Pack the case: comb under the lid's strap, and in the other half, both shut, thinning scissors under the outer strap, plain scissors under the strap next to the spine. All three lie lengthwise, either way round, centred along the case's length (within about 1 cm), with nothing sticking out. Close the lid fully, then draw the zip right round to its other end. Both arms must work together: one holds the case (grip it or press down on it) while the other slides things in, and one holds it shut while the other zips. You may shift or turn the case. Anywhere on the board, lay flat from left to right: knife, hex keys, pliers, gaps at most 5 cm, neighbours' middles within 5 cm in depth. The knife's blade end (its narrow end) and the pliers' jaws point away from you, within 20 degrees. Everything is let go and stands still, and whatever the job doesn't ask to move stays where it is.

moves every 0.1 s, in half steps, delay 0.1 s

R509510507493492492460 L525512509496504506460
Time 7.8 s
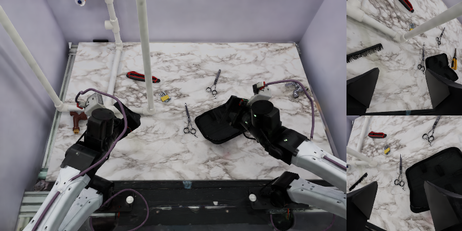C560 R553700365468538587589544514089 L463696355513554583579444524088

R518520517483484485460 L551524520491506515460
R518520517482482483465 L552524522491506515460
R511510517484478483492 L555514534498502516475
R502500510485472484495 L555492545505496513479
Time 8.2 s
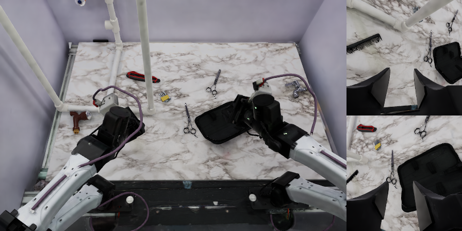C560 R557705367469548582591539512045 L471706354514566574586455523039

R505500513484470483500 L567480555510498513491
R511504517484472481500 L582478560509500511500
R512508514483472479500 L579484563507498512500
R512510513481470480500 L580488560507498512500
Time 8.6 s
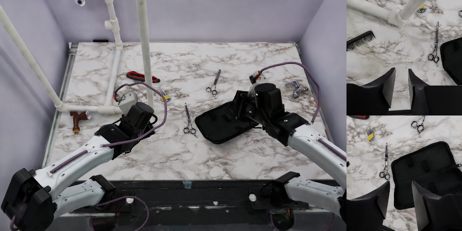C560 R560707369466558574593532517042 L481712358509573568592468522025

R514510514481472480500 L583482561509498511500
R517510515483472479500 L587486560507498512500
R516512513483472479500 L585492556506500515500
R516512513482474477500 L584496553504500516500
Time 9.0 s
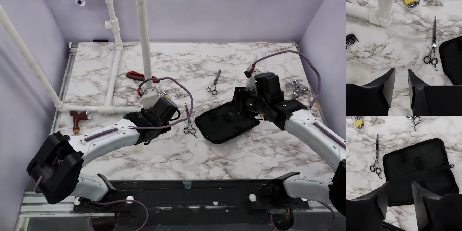C560 R564710372466570563594525524042 L494716364504576564596479519025

R519512514482474477500 L580498550503500518500
R519512516482476477500 L577502547499500520500
R524516516480476476500 L571506543498500522500
R526516517479478474500 L562506535498500522500
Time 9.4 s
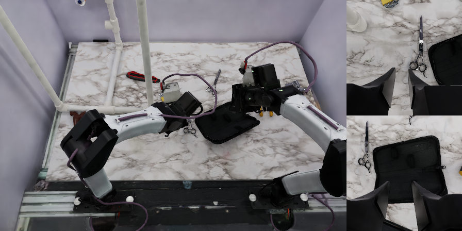C560 R567712375469580552594517531042 L508720371500579562598488516025

R525514514480480476500 L548504528499498520500
R527514513479480474500 L538500524500498517500
R529514512481482473500 L528494521502498514500
R531514513483484474500 L523490519503498514500
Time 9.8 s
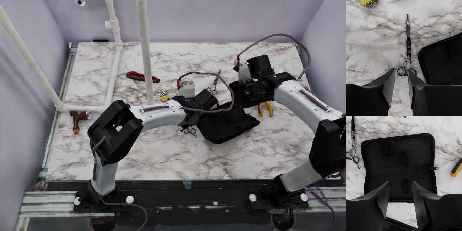C560 R570715379474588540592510538042 L517725375495581558599497513025

R529510508487488479500 L515486516504496511500
R527506504488490481500 L506482510506496509500
R525502507491492482500 L499480509507496506500
R522502511491492482500 L497478510507496506500
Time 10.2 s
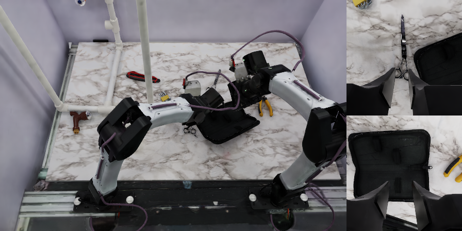C560 R573717380480593531590504543042 L520726376492582556599501513025

R522504511491494482500 L500478511508496503500
R523504508489494483500 L500476511508496503500
R520502507491494484500 L502480510507496501500
R517498504494496490500 L500488504505498502500
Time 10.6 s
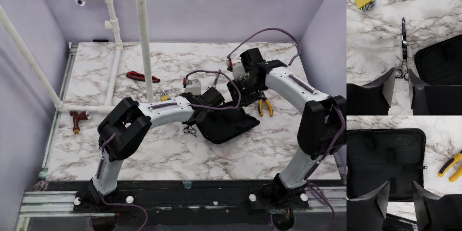C560 R575719382485595527589501545042 L520725376490581558599502514025

R513496501497498493500 L499494503
R511494500
R507492501
R507492501
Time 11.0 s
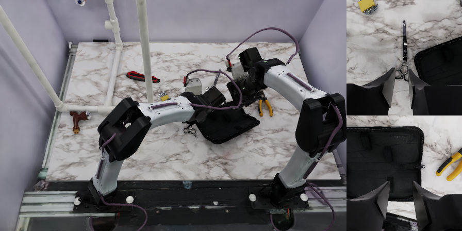C560 R576719382488596526589499546042 L519723377489580559599503515025

R507492501
R505492502
R505494502
R504498500
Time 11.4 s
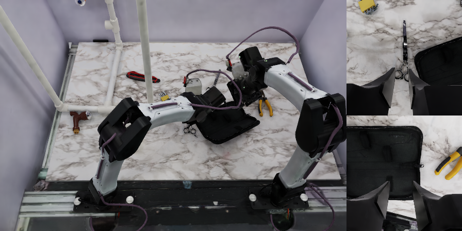C560 R576718382489596526588498547042 L519723377489580559599503515025

hold
hold
hold
hold
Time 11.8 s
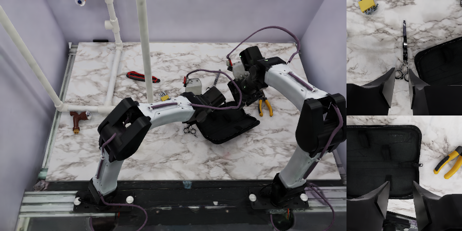C560 R577718382489596525588498547042 L519723377489580559599503515025

L504522511
L506538521
L509546527
L508550525501500497500
L505542522
L504534520
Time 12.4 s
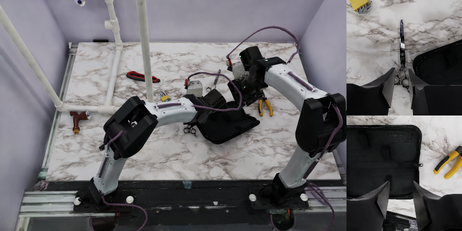C560 R577718382489596525588498547042 L521729379489580559599503515025

L499532513
L493538505
L490540502
L488542498
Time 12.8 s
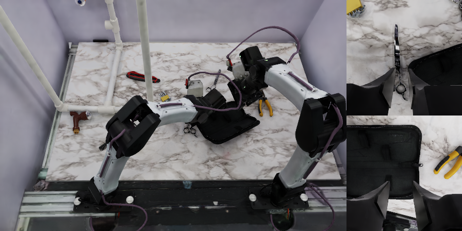C560 R577718382489596525588498547042 L523731381491579561599500515025

L488538498495502504500
L486538497495502504500
L486538497
L486534497
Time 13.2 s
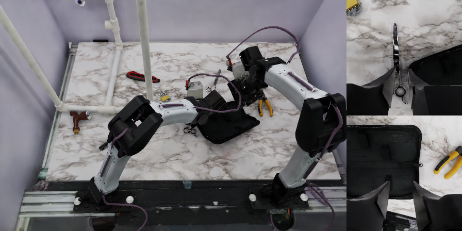C560 R577718382489596525588498547042 L523734381491579561599500515025

L486530497
L486526497
L485524495
L485524495
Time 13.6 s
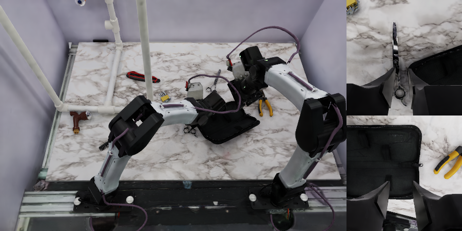C560 R577718382489596525588498547042 L523735381491579561599500515025

L487520494
L495514498
L499506498
L499504498
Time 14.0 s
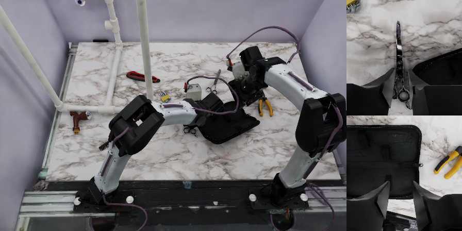C560 R577718382489596525588498547042 L521737381490579560599502515025

L499504496
L499504496
L499504496
L499504496
L499504496
L499504496
L499504496
L499504496
L502500499500500500494
L503496503502500499494
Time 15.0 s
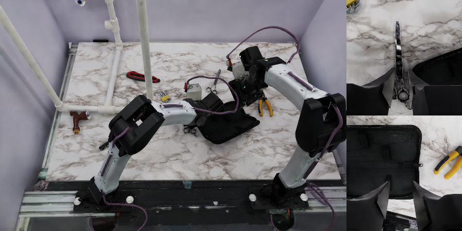C560 R577718382489596525588498547042 L522737381490579560599501514024

L503498503502500499488
L501498504502500499489
L503498501502500499490
L501496502501500502493
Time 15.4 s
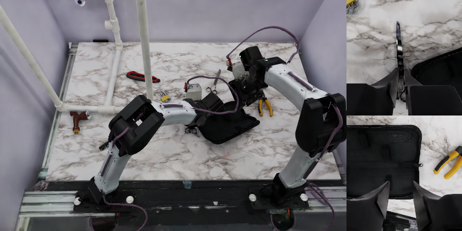C560 R577718382489596525588498547042 L522737382491579560599501514012

L501498502501500502495
L501498502501500502495
L501498502501500502504
hold
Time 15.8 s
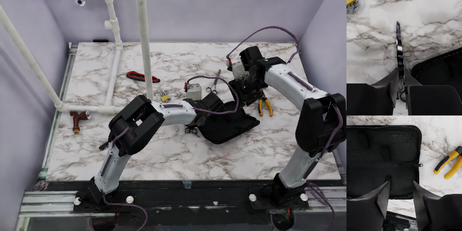C560 R577718382489596525588498547042 L522737382491579560599501514011

hold
hold
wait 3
L500488500
L499478496
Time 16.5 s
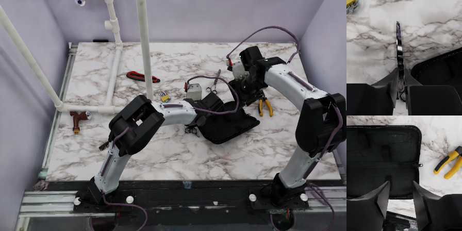C560 R577718382489596525588498547042 L522737382490579560599501514011

R476508499 L498456490
R452512500 L497436486
R439516499 L495418478
R430516498 L499402470506500493500
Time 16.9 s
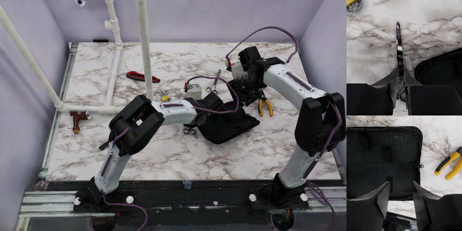C560 R575719382489596525589498546042 L520737380487581558599506514011

R449504501 L507400475510516487500
R471496508 L514408486511532485500
R487488512505504502500 L511430489509544485500
R490488513 L513450490508554488500
